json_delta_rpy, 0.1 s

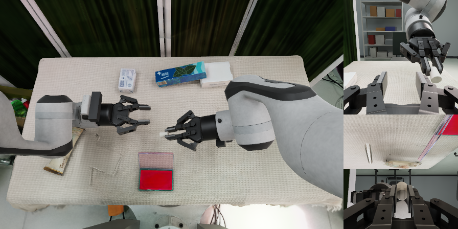R 385 7 157, -8 91 -41, -100 -8 1, 14. L 442 98 163, 6 -100 1, -100 -6 1, 40. Camera 172 -2 859, 37 2 -93, 6 -100 1

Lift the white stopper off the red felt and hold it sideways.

{"right": {"position": {"x": 8.5, "y": 0.3, "z": 0.4}, "rotation": {"roll": 3.9, "pitch": 0.0, "yaw": 0.1}, "grip": 0.05}}
